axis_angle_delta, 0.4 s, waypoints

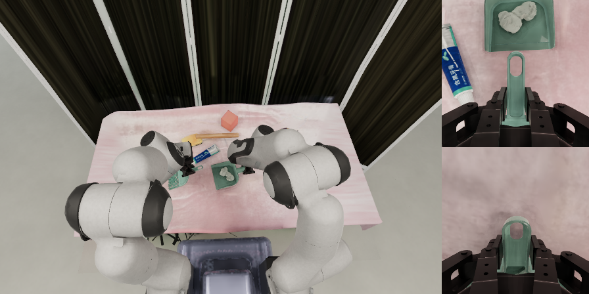R 478 -97 42, -4 20 -98, -98 -20 0, 28. L 436 161 132, 7 -39 -92, -99 -15 -2, 19. Camera -99 28 1200, 52 0 -85, -1 -100 0

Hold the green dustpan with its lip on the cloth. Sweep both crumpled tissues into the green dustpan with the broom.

right position: 0.1 0.1 -0.2; rotation: 0.36 0.42 -0.83 0.3; gripper: 1.8
left position: -1.5 5.8 -5.2; rotation: 0.98 0.18 -0.06 16.2; gripper: 0.9
